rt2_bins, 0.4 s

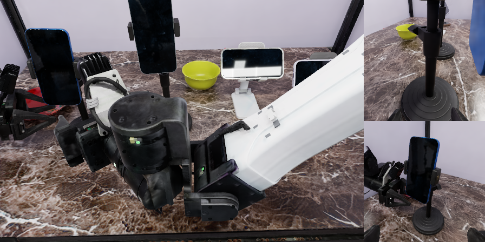R 158 164 187, 80 59 -4, 59 -80 -1, 94. L 288 322 79, 32 -92 -23, -94 -33 -1, 56. Camera -157 32 435, 75 -1 -66, -2 -100 -1

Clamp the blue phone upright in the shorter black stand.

1 128 128 128 128 128 128 0 128 128 128 128 128 128 102
